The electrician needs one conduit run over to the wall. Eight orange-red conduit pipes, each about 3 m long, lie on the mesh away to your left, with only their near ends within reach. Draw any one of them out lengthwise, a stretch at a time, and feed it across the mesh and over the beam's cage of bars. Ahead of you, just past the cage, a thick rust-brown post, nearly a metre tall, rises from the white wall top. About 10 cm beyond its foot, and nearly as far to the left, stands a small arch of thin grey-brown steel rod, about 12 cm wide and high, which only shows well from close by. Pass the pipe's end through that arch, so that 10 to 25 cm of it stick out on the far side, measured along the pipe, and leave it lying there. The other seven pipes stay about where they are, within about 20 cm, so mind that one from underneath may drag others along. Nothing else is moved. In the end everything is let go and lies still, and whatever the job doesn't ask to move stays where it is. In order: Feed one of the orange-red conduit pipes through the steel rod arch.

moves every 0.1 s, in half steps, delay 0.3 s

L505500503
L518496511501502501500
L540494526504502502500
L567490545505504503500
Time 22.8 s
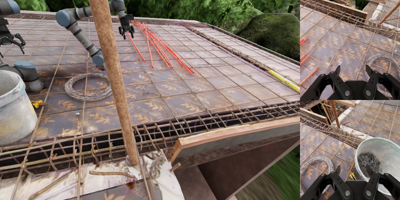C538 R329599442537587467431502427088 L468604587532589467430499429088

L595486568510506505500
L623486597511508506500
L647488626512512508500
L666492657512514511500
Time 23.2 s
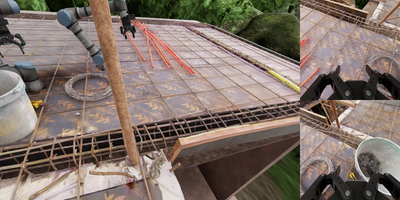C538 R329599442537587467431502427088 L472603589531589468429499429088

L681500692511516512500
L642502657508512509500
L648512687506514510500
L649522718505516512500
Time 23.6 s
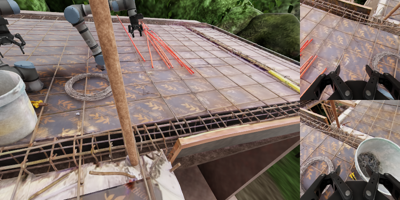C538 R329599442537587467431502427088 L488602603527592471426501432088

L617520683502512509500
L623534725501516510500
L619550766498516510500
L593544722497514508500
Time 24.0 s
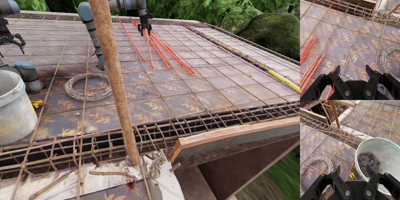C538 R329599442537587467431502427088 L507603625521594473422499437088

L588562767494516508500
L560550701494512505500
L555570751493514504500
L535556693494512502500
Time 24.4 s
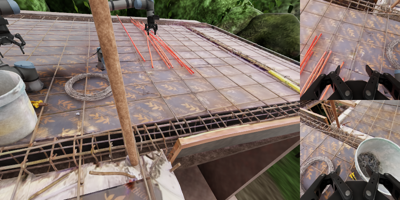C538 R329599442537587467431502427088 L521607652516594471419496442088

L528580751491514502500
L515564695493510501500
L502590752489514502500
L496572694490510501500
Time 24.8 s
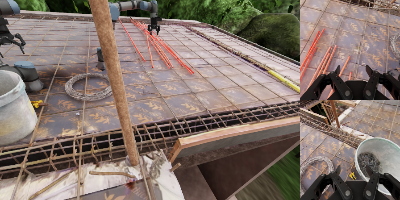C538 R329599442537587467431502427088 L528614679512594468416493447088

L477600748486514499500
L477578691490510498500
L452606741486512496500
L458584685489510497500
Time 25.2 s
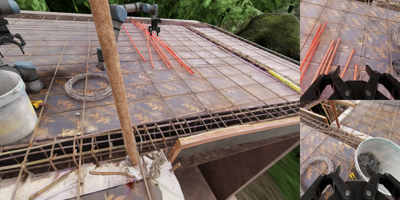C538 R329599442537587467431502427088 L529624706509593464413490452088

L430612728486512494500
L443588674489508494500
L414616710486510491500
L383640732484510488500
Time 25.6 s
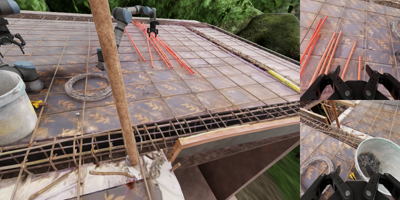C538 R329599442537587467431502427088 L525634731508591459411488456088

L399616691485508489500
L375634702482510486500
L404600644488508489500
L382616653487508488500
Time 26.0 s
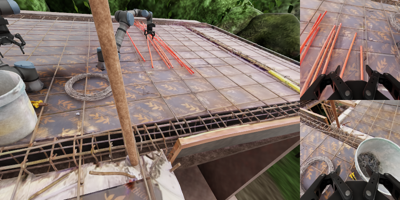C538 R329599442537587467431502427088 L516648756510588453409489461088

L365626655487508485500
L348636657486508481500
L375610622490506485500
L379606608490504485500
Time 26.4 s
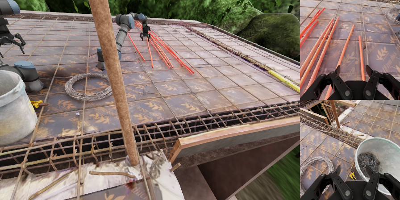C538 R329599442537587467431502427088 L503662776512584447407492465088

L390594590491504487500
L401584575492502488500
L420566558494502490500
L445546538496502493500
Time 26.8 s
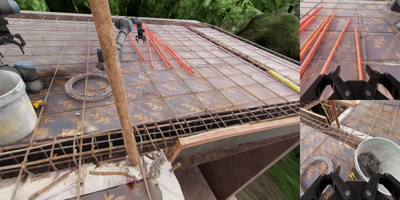C538 R329599442537587467431502427088 L487676792516580443405496468088

L467528524
L482514513
L491508508
L496504504
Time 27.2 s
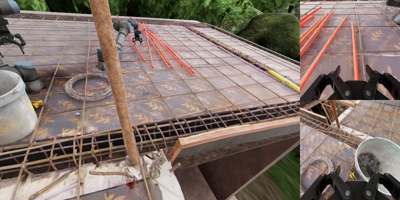C538 R329599442537587467431502427088 L477684800519578441405499469088

L497502503
hold
hold
hold
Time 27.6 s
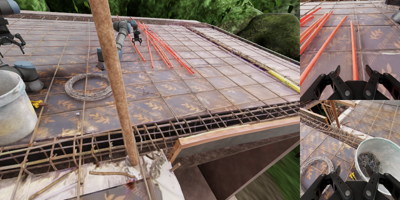C538 R329599442537587467431502427088 L476685801519578440405500469088

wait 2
L497504500500500500460
L494508502500500500460
L491512502500500500460
L490514504
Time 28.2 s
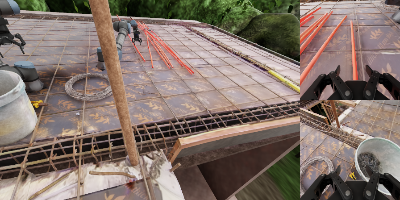C538 R329599442537587467431502427088 L475685801519578440405500469088

L491514502500500500460
L494514502500500500466
L494514502500500500481
L496514501500500500484
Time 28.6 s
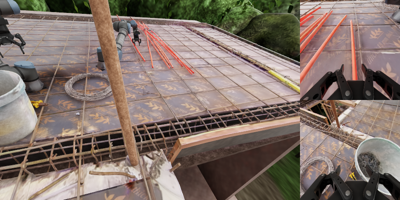C538 R329599442537587467431502427088 L475686801519578440405500469058

L496514501500500500488
L496514501
L496512501
L496512501
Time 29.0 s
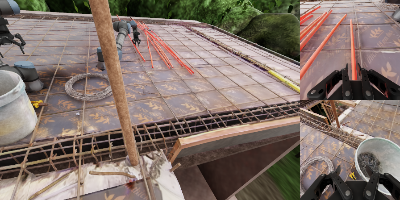C538 R329599442537587467431502427088 L474687802519578440405500469033

L497510500
L497508500
L499508499
L499510499
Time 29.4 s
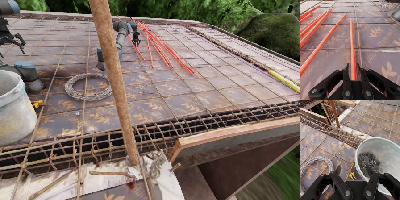C538 R329599442537587467431502427088 L473689802519578440405500469031

L499510499
L500510500
L500510500
L500510500
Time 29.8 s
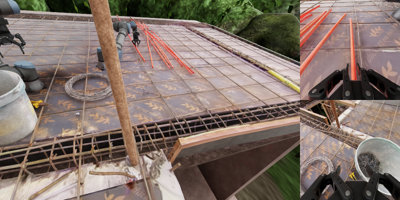C538 R329599442537587467431502427088 L473690802519578440405500469031

L500510500
L500510500
L499508499
L499506499
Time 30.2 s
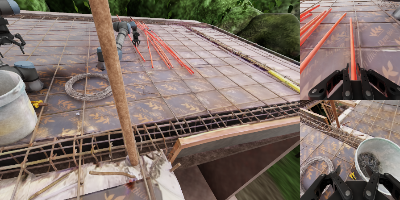C538 R329599442537587467431502427088 L473691802519578440405500469031

L499504499
hold
hold
hold
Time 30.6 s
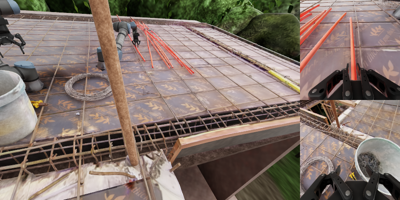C538 R329599442537587467431502427088 L473691802519578440405500469031

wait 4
L500502500
L500508500
L500512500
L499514501
L499514501
L500514500
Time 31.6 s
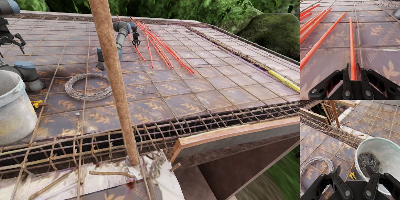C538 R329599442537587467431502427088 L473692802519578440405500469031

L500516500
L500516500
L500516500
L500516500
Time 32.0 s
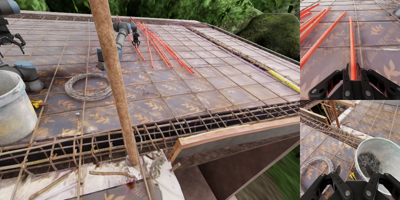C538 R329599442537587467431502427088 L473693802519578441405500469031

L499514499
L499512499
L499512499
L500512497
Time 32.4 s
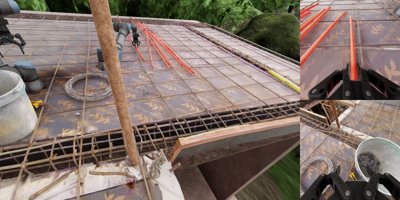C538 R329599442537587467431502427088 L473695802519578441405500469031

L501512499
L501514499
L500514500
L501512499
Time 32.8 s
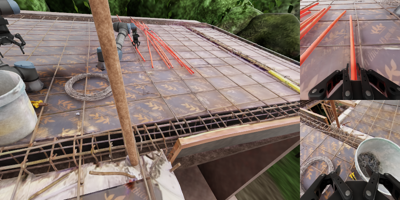C538 R329599442537587467431502427088 L473695802519578441405500469031

L501512499
L501512499
L501512499
L501510499
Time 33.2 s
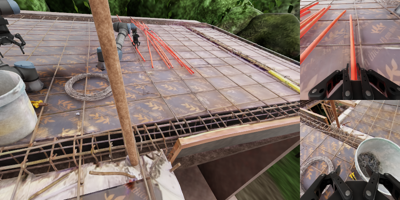C538 R329599442537587467431502427088 L473696802519578441405500469031

L501510499
L501508499497500500469
L500506497497500500469
L500504500499500501469
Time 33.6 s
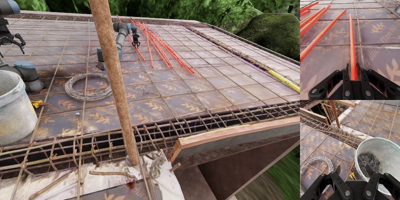C538 R329599442537587467431502427088 L473697802519578441405500469031

hold
L500500500500500500477
L500498500500500500480
L500498500500500500480
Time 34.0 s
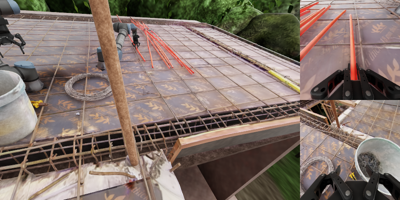C538 R329599442537587467431502427088 L473698802519577440405500469022

L500498500500500500480
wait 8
L501486499
L500472497
L503446489
L505422482
L507426472
L508436466
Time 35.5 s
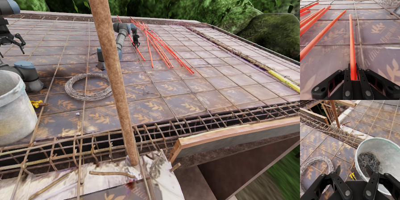C538 R329599442537587467431502427088 L473697802519577440405500469021

L508452461
L508464458
L510470457
L509474459
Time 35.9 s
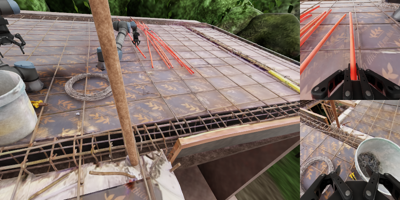C538 R329599442537587467431502427088 L473689799519577440405500469021

L508480458
L508486455
L507492454
L507496451
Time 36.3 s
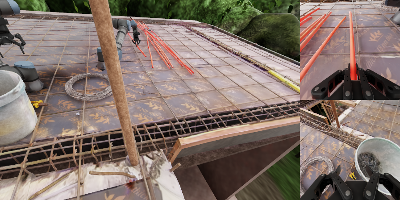C538 R329599442537587467431502427088 L474685794519577440405500469021

L506498449
L506498449
L506498449
L506498449
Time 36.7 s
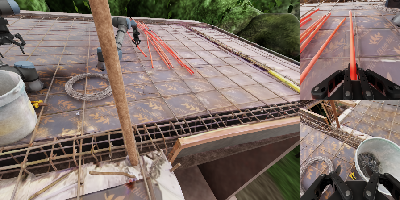C538 R329599442537587467431502427088 L475684789519577440405500469021

L504498459
L504498459
L504500459
L504500456
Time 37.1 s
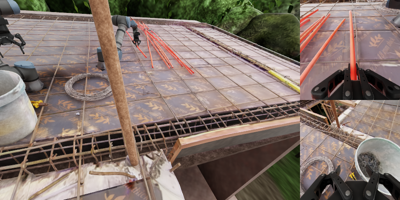C538 R329599442537587467431502427088 L476684783519577440405500469021

L504500453
L504500451
L506498449
L506498449
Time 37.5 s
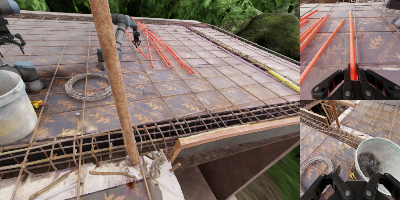C538 R329599442537587467431502427088 L476684778519577440405500469021

L506498449
L505498461
L505500461500502500490
L504500459
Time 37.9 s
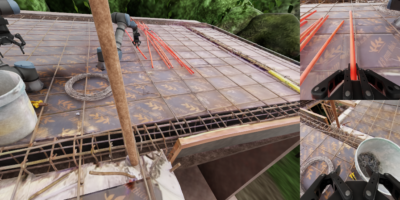C538 R329599442537587467431502427088 L477684772519577440405500469021

L504500456
L506500452
L504500451
L506498449
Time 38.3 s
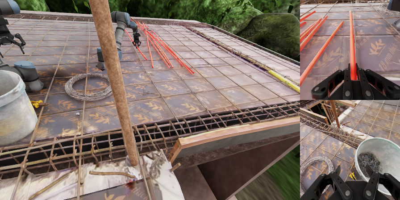C538 R329599442537587467431502427088 L477684767519577440405500469021

L506498449
L506498449
L504500459
L504500459
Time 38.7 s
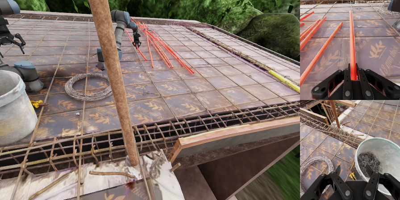C538 R329599442537587467431502427088 L478684762519577440405500470021

L504500459
L504500456
L506500452
L504500451
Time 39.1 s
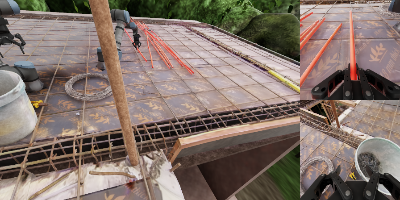C538 R329599442537587467431502427088 L478684756519577440405500470021

L506500449
L506500449
L506500449500502500490
L504498459
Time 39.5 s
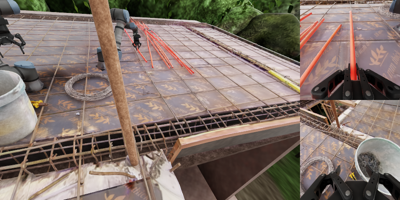C538 R329599442537587467431502427088 L479684751519577440405500470021

L504498459
L504498459
L504500456
L506500452
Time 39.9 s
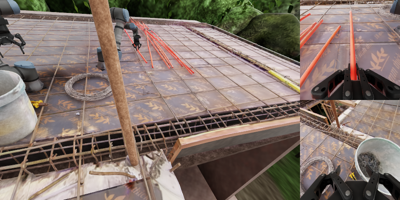C538 R329599442537587467431502427088 L480684745518577439404499470021

L504500451
L506500449
L506500449
L506500449
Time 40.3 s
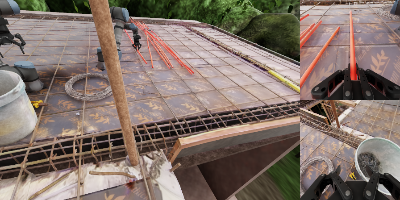C538 R329599442537587467431502427088 L480684740518577439404499471021

L504500459
L504500459
L504500459
L504500456
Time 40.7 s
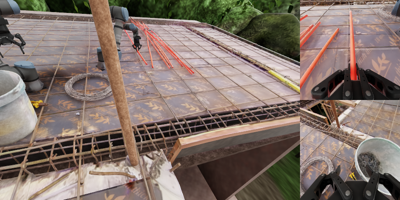C538 R329599442537587467431502427088 L481684734518577439404499471021

L506500452
L504500451
L506500449501502499490
L506500449
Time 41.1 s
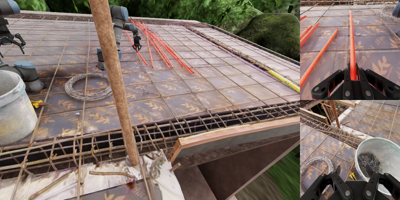C538 R329599442537587467431502427088 L481684730518577439404499471021

L506500449
L504500459
L504500459
L504500459
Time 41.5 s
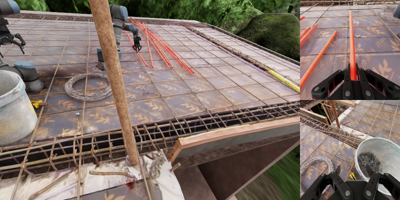C538 R329599442537587467431502427088 L482684724518578440404500471021

L504500456
L506498452
L504498451
L506500449
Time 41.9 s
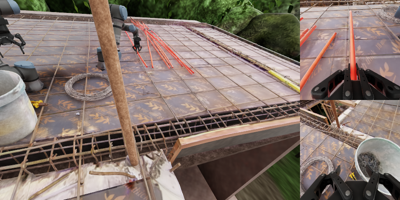C538 R329599442537587467431502427088 L482684719518578440404500472021

L506500449
L506500449
L504500459
L504500459
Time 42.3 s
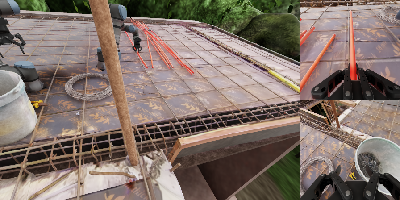C538 R329599442537587467431502427088 L483684713518578440404500472021

L504500459
L504500456
L504500453
L504500451500502500490
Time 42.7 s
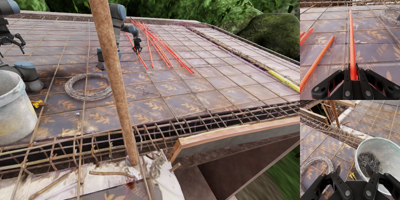C538 R329599442537587467431502427088 L483684708518578440404500472021

L506500449
L505500448
L505500448
L504500459
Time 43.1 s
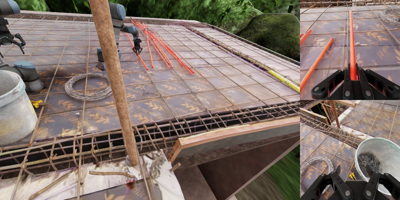C538 R329599442537587467431502427088 L484684703518578440404500472021

L504500459
L504500459
L504500456
L506500452
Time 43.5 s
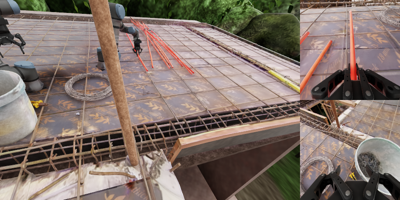C538 R329599442537587467431502427088 L484684697517578440404500473021

L504500451
L506500449
L505500448
L505500448
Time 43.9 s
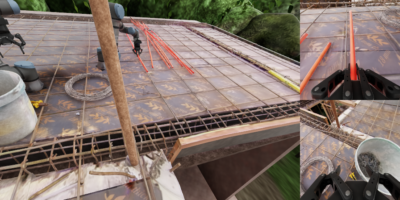C538 R329599442537587467431502427088 L485684692517578440404500473021

L504500459
L504500459
L504500459
L504500456
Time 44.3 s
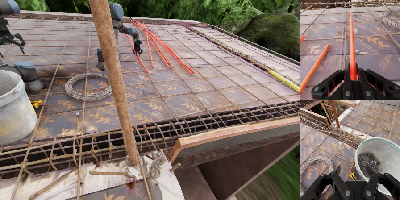C538 R329599442537587467431502427088 L486684686517578440404500473021

L504500453
L504500451
L504500451500502500490
L506500449
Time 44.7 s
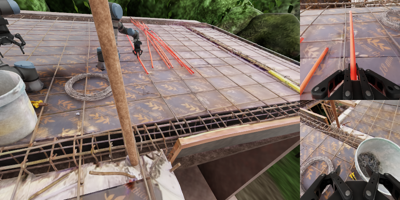C538 R329599442537587467431502427088 L486683681517578440404500473021

L505500448
L504502459
L504502459
L504502459
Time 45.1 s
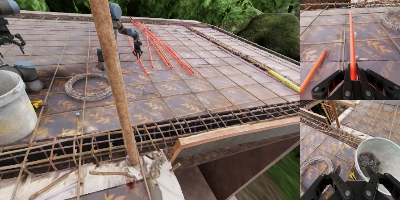C538 R329599442537587467431502427088 L487683675517578440404500473021

L504500456
L504500453
L504500451
L503500449
